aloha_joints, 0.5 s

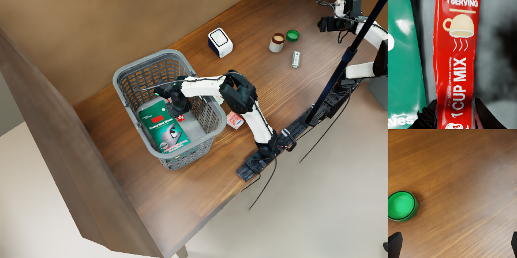R joints -34 56 35 -21 -1 0, 253 -420 158, 62 -41 -66, -55 -83 0, 100. L joints 25 121 89 -51 6 37, 394 415 41, 17 -4 -98, -22 -98 0, 28. Camera -178 797 1194, 36 -30 -89, -65 -76 -1
[0.436, 2.107, 1.550, -0.883, 0.098, 0.642, 0.28, -0.590, 0.981, 0.609, -0.361, -0.011, -0.006, 0.99]

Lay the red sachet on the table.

[0.448, 2.079, 1.615, -1.000, 0.108, 0.654, 0.25, -0.590, 0.981, 0.609, -0.361, -0.011, -0.006, 1.00]
